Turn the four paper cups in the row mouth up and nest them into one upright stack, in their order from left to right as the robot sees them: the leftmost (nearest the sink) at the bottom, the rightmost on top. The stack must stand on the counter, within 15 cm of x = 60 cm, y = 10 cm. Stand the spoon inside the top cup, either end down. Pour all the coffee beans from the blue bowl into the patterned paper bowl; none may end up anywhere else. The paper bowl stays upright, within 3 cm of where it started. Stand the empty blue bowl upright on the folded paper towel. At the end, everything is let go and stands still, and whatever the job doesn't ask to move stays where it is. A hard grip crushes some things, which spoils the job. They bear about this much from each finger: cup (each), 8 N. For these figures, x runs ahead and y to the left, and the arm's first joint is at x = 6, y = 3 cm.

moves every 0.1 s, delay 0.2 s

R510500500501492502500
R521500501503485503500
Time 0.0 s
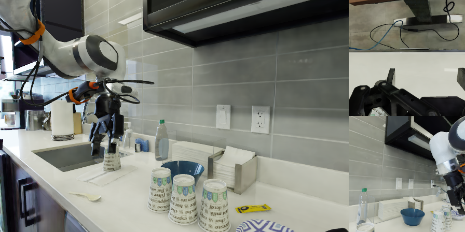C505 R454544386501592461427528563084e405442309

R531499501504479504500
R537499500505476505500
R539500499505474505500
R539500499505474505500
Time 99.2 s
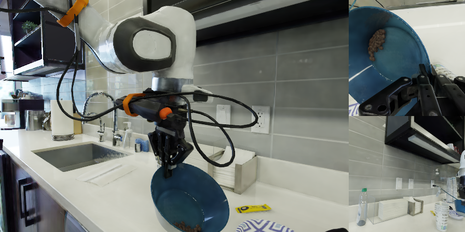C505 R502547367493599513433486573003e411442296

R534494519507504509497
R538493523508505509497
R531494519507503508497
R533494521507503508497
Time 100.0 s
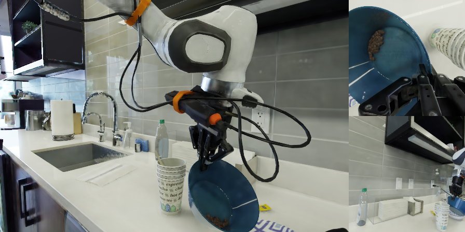C505 R523545376485595527448469579003e428443313

R524496518506501506497
R521495517506501506497
R518494515506501505497
R514494513506500504497
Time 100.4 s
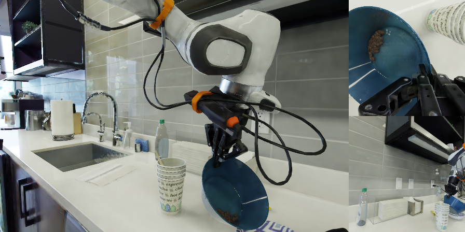C505 R531545380483593531453464581003e434446320

R511494512506499504497
R508494511506499504497
R507493510506499504497
R506494509506499504497
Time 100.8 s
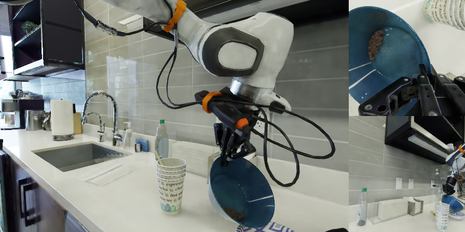C505 R536545383482592534456461581003e438448324

R505494509506498504497
R503494509505498503497
R501494508505498503497
R498494507504497502497
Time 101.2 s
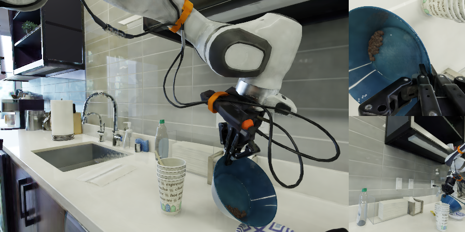C505 R539545384481591536458459581003e440449326

R497494506504497502497
R496494506504497502497
R495494505504497502497
R496495504504498502497
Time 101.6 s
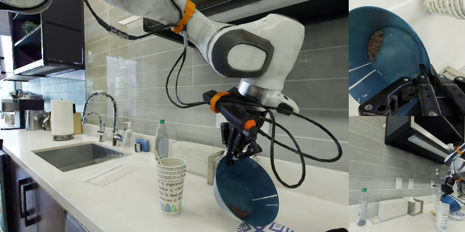C505 R540545384481591536458459581003e441450327

R498497503503498501497
R499499502
R499500502
hold
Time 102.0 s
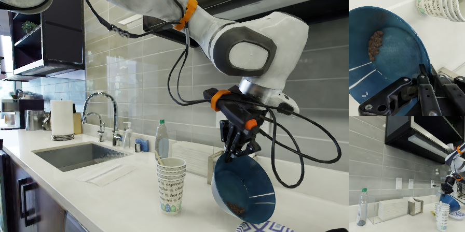C505 R539543385479590539457455579003e442450326

hold
hold
hold
hold
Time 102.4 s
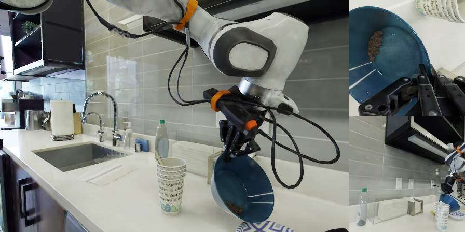C505 R538543386478589539457455578003e442450326

R504497492507501504497
R508494485514501508497
R513493477519500511497
R517494470521500511497
R519494471521500511497
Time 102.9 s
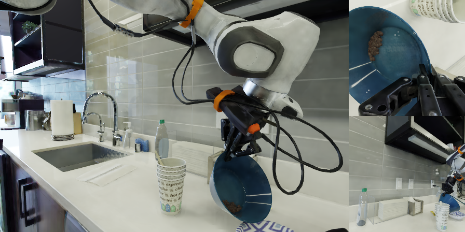C505 R539541383473583549461444573003e445451325

R518493474520500511497
R516495480517499509497
R514497484514499507497
R512499489511499506497
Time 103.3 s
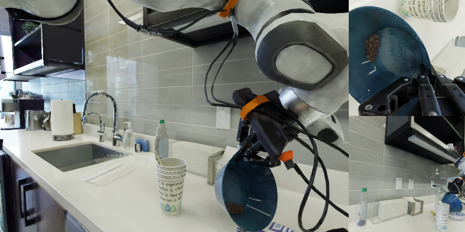C505 R544539374465566566469425558003e454456323

R509500492509499505497
R508500493508499505497
R508501492508499505497
R508501490508499505497
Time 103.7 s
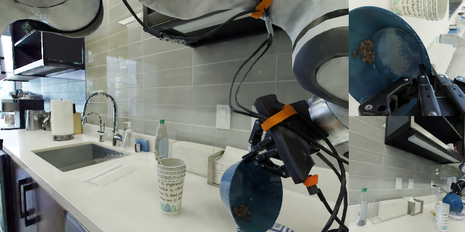C505 R546538370461557573473418550003e460460322

R508501489508499505497
R508502489508499506497
R508502489508499506497
R508503489508500506497
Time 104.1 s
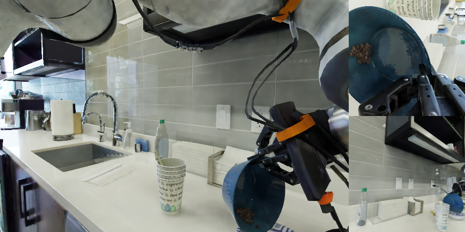C505 R548538366458547578478412541003e466465320

R508504489508500505497
R508503489508499505497
R507502490508499505497
R507502491507499505497
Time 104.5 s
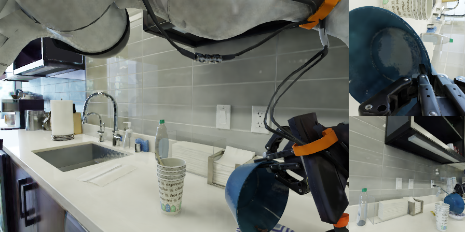C505 R550538363456538581482408534003e471469317

R505502494504499504497
R505502495504499503497
R504502496504499503497
R504501495505500504497
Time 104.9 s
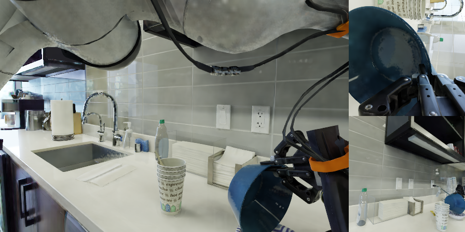C505 R552538359455530584485405526003e476474314

R505502494505500504497
R503503495503500504497
R502503498501499503497
R501502501
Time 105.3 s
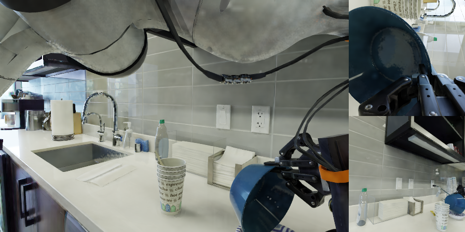C505 R554538357454524586488403521003e478477312

R500501503
R500501503
R499501503
R499502502
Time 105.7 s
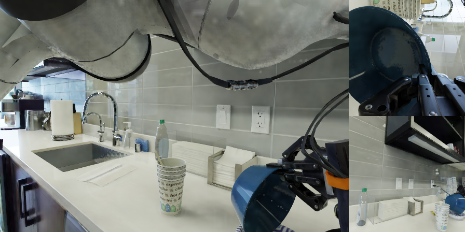C505 R554538357453523585487403520003e479478311

R499502501
hold
hold
hold
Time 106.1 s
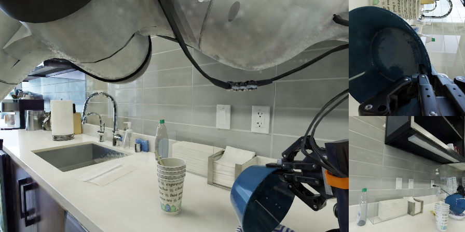C505 R554538357453523585489403520003e479479312

hold
R495497509492500496497
R491493518485500492497
R486490525478500488497
